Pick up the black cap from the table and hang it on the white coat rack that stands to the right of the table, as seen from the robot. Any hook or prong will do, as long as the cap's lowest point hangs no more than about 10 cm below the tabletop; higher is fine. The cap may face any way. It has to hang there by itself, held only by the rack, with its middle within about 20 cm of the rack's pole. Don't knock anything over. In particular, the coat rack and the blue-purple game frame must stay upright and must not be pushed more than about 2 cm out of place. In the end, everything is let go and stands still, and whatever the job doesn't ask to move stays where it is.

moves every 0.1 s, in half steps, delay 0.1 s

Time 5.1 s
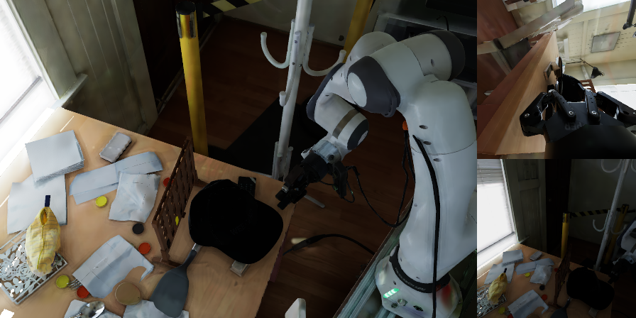C556 R523766390430513430481402501052e574645397

R482518468506500496500
R486518474506500496500
R489518477506500496500
R489518477505500493500
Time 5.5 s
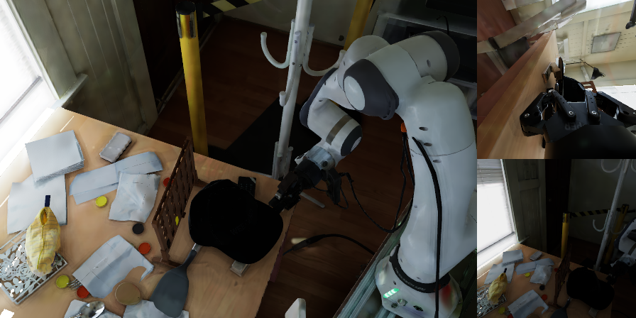C556 R519767386430512430482402501052e572645396

R490518475505500493500
R492518476505500493500
R492516476505500493500
R495516479506500494500
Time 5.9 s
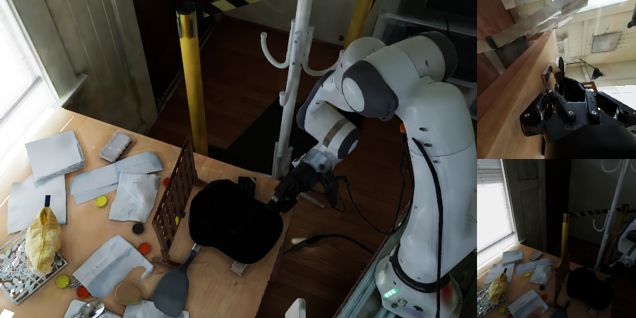C556 R517768384430512430482402501052e571645396

R497516484506500494500
R502514488506500496500
R504512489504500495500
R505512491504500495500
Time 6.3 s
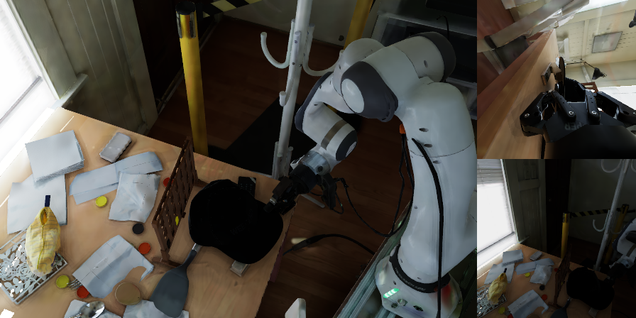C556 R515768382430512430482402501052e571645395

R505512491505500493500
R503510491504500495500
R503506492
R501500496
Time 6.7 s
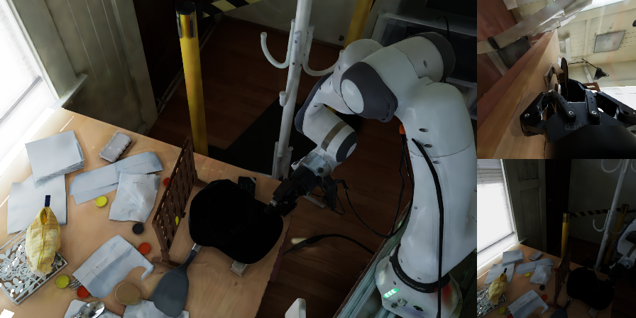C556 R516770381430515430480402500052e570645395

hold
R499494502
R499494502
R499494502
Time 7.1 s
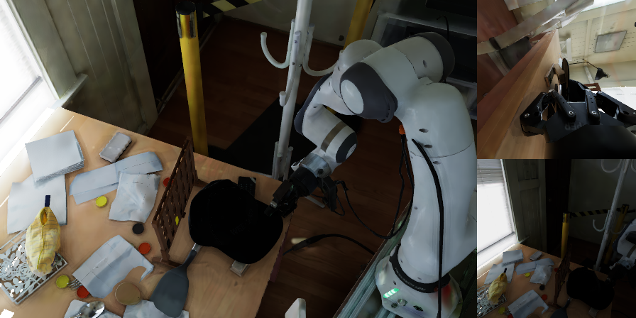C556 R516770381430515430479402499052e570645395

hold
hold
hold
hold
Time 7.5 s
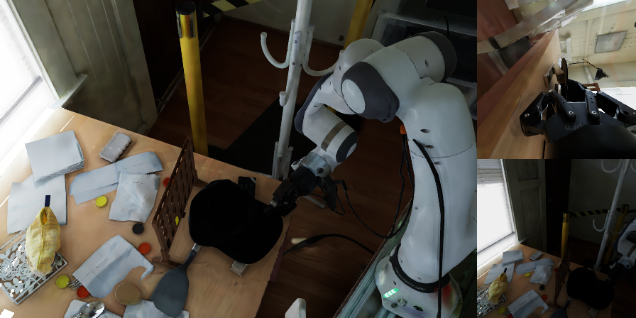C556 R516769381430515430480402499052e570644394

hold
R502502501500500500460
R502500501500500500460
R502500501500500500460
R502500501500500500460
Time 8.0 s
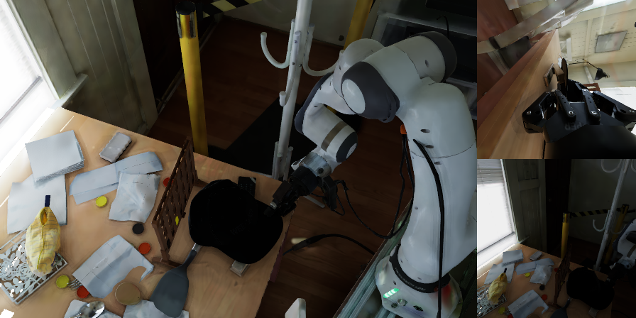C556 R516769381430515430480402499035e570644394

R502500501500500500469
R502500501500500500478
R507476498506504502488
R515454495512508507490
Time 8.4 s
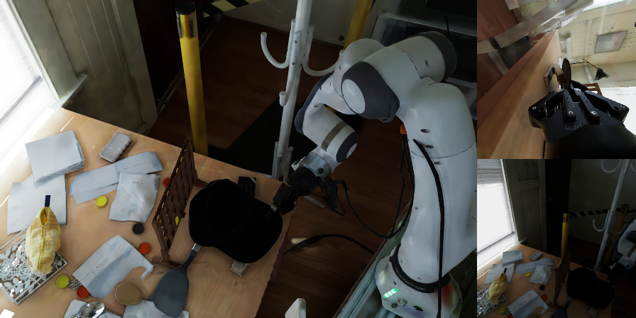C556 R516769381430516430479402499010e571643394

R523426496521514512490
R527406495529518515491
R526410505536522519491
R521418512539524521491
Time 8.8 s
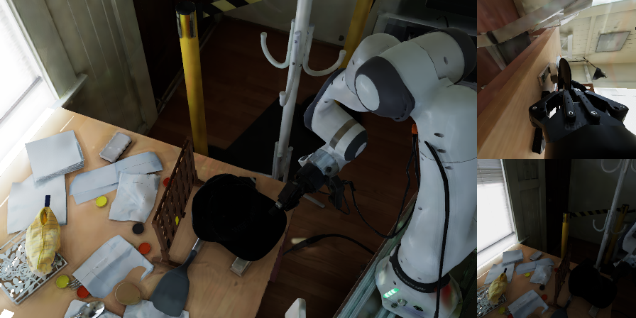C556 R519761381425519437484402490009e577635387

R517438523541526523491
R515454529541526523491
R513464534542526524491
R512472538542524524491
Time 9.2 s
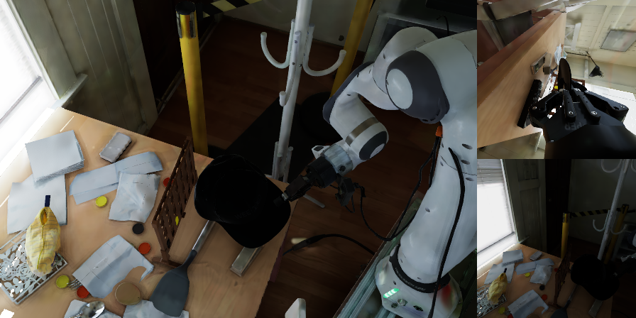C556 R521754385416521450491404474009e585627379

R511472540542524524491
R510472542542524524491
R512472543542524524491
R512474543542526524491
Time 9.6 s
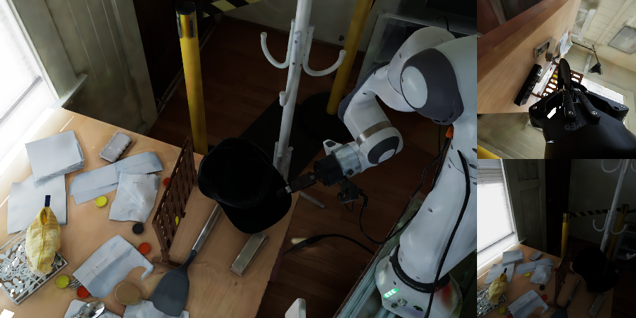C556 R522751390409521465497410456009e589624376

R512472545542526524491
R510470544542524524491
R510468548542524526491
R511466553543524528491
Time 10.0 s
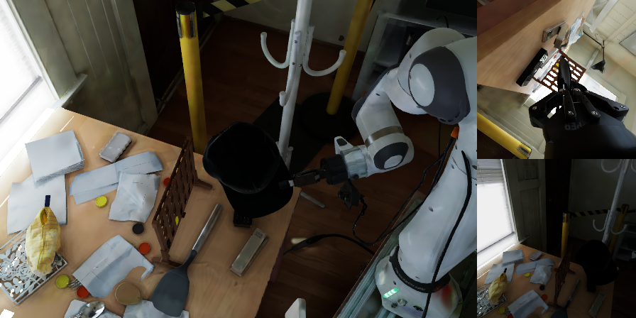C556 R524749397404518480498421439009e592623374

R515468565543524528491
R518474574543524528491
R521482588541524528491
R522492593539524527491
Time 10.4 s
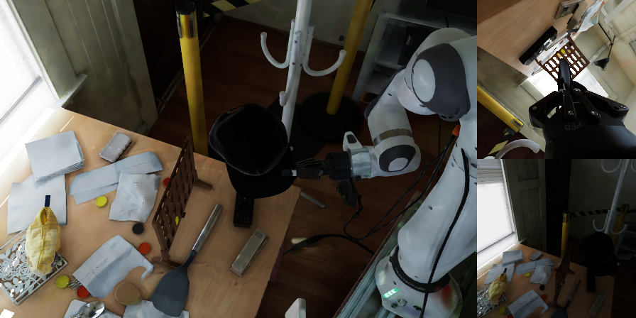C556 R526745405401509495498434425009e594623376

R516500578531516520491
R515506571527514518491
R510506565524512517491
R509504563524510517491
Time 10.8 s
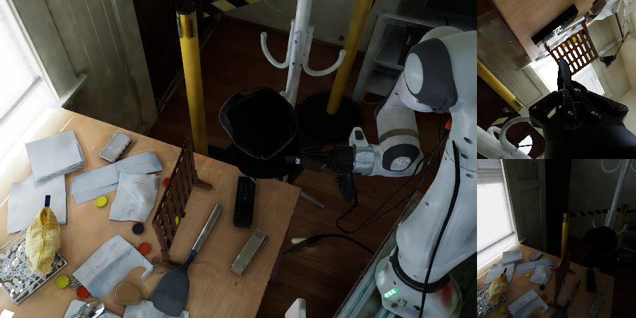C556 R529744417400500507494447415009e593627383

R509504557521508514491
R506504543517506512491
R506502536513504511491
R504500531513504511491
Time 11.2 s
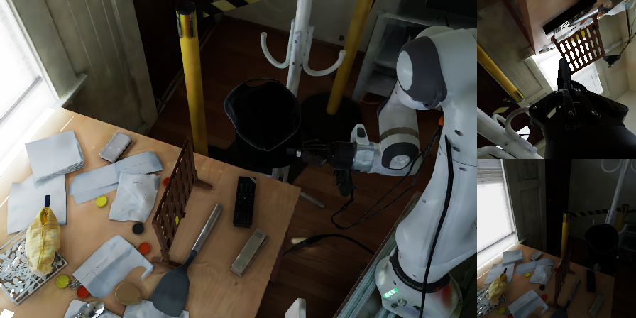C556 R530744422401496511492453412009e592630387

R504500531513504511491
R504500531513504511491
R504500531511504510491
R504500531511504510491
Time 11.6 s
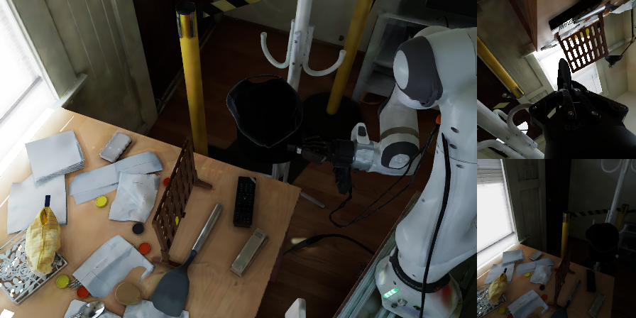C556 R531744425401494512491456410009e592631389

R504500525509504510491
R501500520507502509491
R502500513505500508491
R500500511505500508491
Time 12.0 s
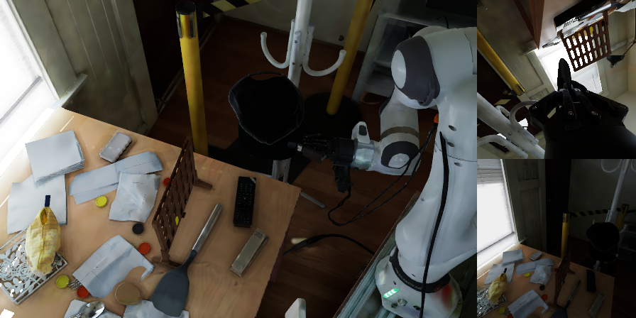C556 R532744427401493514490458410009e592633391

R498500510505500508491
R498500510505500508491
R499502508504500506491
R498504506
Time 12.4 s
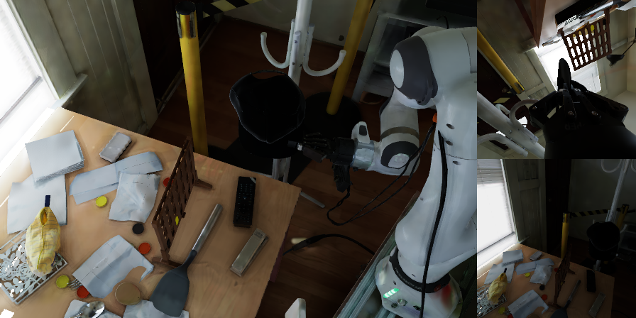C556 R532744428401490514491460409009e592634392

hold
hold
R498496499
R500496500
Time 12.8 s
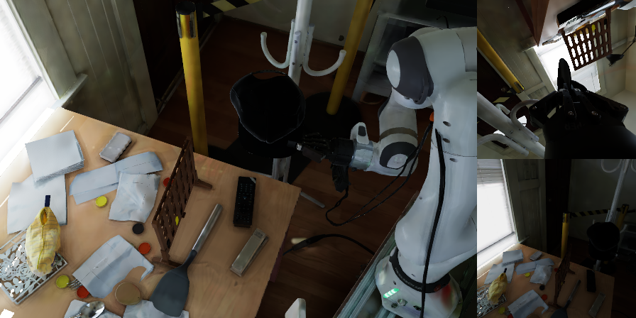C556 R531745429402489514492460409009e591636395

R501496498
R501496498
R501496498
R501496498
R501496498
R511510517
R521526537
R530544558
R537562569
R539572569496494501491
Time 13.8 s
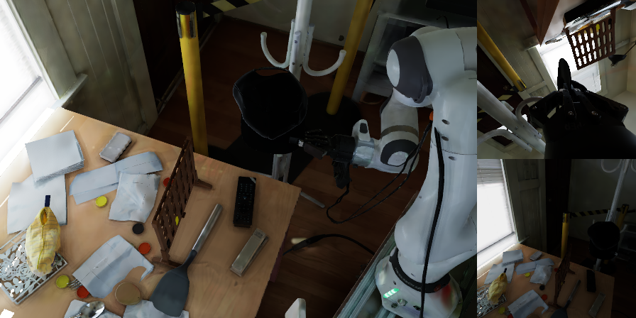C556 R534746434402489516489462408009e592638397

R538576567495492502491
R534574559495492502491
R529566549495492502491
R521560535496490501491
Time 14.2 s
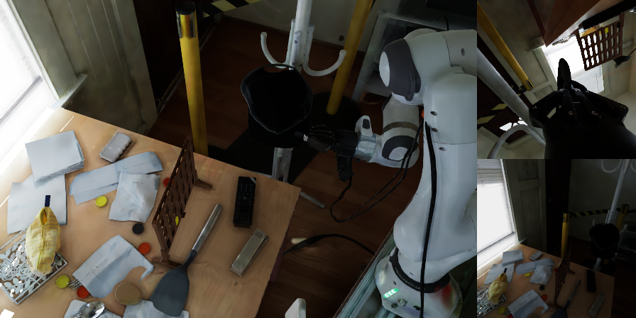C556 R539754444402489517488462408009e593646405

R514554526496490501491
R508546518496492501491
R505534510495492502491e485542524
R504530506495492502491e484538520
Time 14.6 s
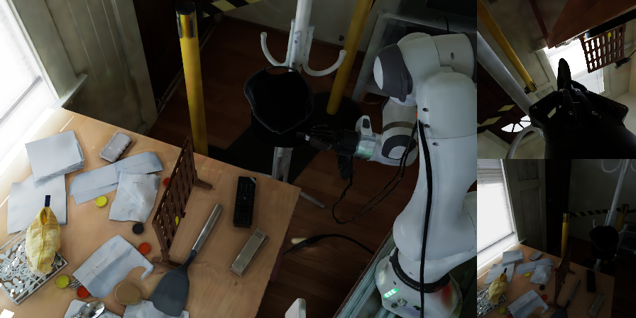C556 R541761449402489516489462408009e593654410

R504528506495494502491
R504530506496494501491
R502530507496494501491
R502530507496494501491
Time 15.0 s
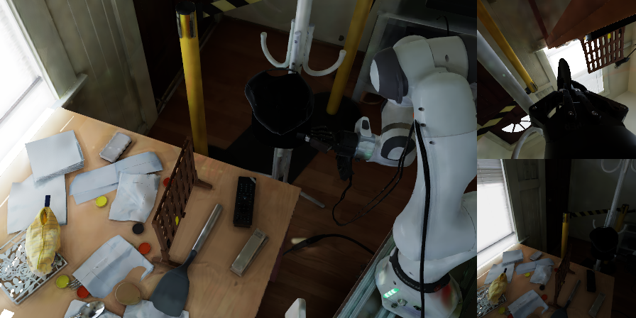C556 R542763450402489515490462408009e592657412

R502528507496496501491
R502524505496496501491
R503518503
R501514503
